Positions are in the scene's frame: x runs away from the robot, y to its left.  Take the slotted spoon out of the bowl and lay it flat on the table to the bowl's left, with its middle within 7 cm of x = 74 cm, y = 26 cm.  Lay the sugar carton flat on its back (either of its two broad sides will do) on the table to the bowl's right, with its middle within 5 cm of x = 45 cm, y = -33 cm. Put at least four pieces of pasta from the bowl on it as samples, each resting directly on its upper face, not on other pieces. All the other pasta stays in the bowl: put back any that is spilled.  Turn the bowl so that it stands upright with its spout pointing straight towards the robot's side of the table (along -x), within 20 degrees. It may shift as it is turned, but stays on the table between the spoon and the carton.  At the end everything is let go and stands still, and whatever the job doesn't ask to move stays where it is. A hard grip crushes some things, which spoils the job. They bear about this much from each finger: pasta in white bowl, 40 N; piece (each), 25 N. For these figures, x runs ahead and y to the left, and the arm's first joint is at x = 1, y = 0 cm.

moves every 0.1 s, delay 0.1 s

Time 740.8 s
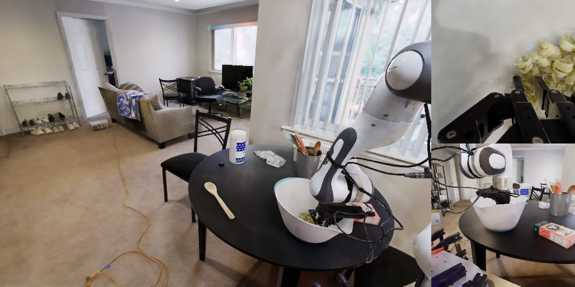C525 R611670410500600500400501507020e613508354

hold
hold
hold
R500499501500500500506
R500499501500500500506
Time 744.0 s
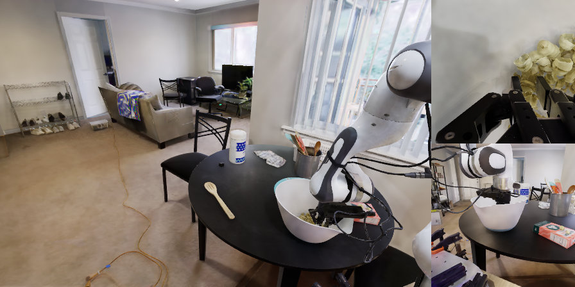C525 R611670410500600500400500507024e613508354

hold
R500500500500500500493
R500500500500500500493
R500500500500500500495
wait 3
R500488500
R500476500
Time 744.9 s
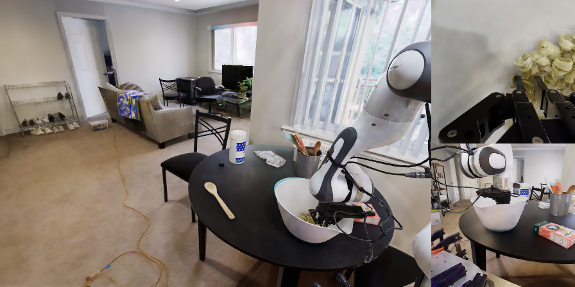C525 R611670410500600500400500507017e613507352

R495461504
R490449507
R483438512
R479431516
R478429519
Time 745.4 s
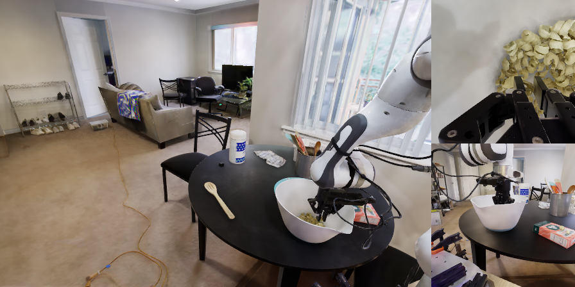C525 R607653414498600499400498506017e614501340

R479430520
R484440518501501497500
R487449517501501497500
R491463514500502496500
R494474512500502496500
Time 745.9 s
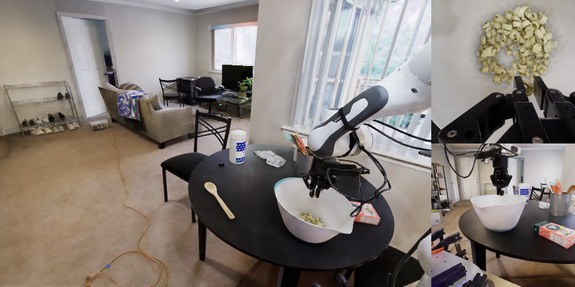C525 R599630419497600499400497505017e617497325

R499487509500502496500
R502495507500502496500
R504500506500502496500
R504501505501502496500
R504501506501502496500
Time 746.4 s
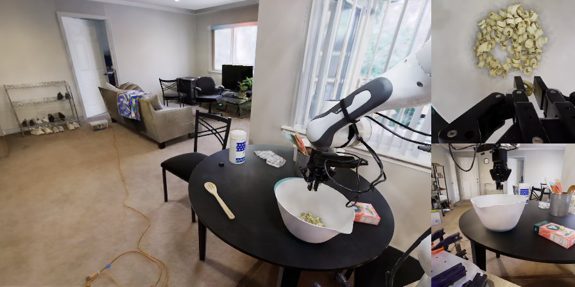C525 R597626420497600499400497505017e617496322

R504501506501502496500
R503501506501502497500
R502502505
R502502504
R502503503
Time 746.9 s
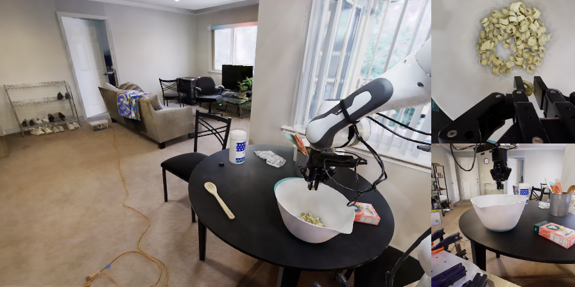C525 R598626421500600500400500507017e617496322

R502503503
R502503502
R501502502
hold
hold
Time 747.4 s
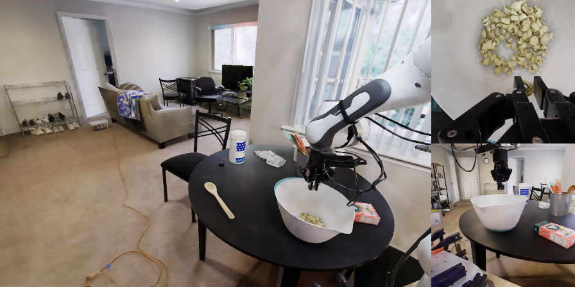C525 R598627421500600499400500507017e617496323

hold
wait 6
R512500502500503500500
R525500505500507500500
R538501509500511500500
R545501512500514500500
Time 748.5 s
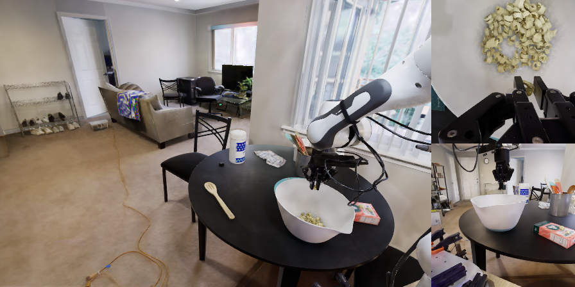C525 R603626423500600500401500512017e617497324

R546501513500514500500
R546501514500515499500
R545501515499515499500
R545501515499515499500
R545502515499516500500
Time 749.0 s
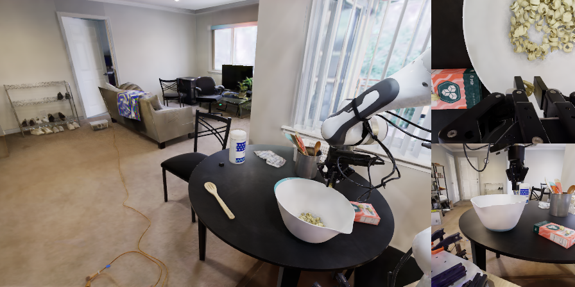C525 R622626427500600501404500529017e620497326

R546502515499516500500
R545503515499516500500
R543508515499515500500
R542513514499514501500
R540518515499513501500
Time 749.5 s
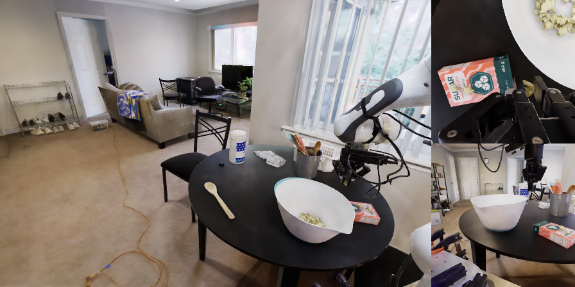C525 R640628431501600501411501545017e622499333

R535526515499512501500
R531533515499509502500
R527537514500508502500
R523542513500505502500
R521544512
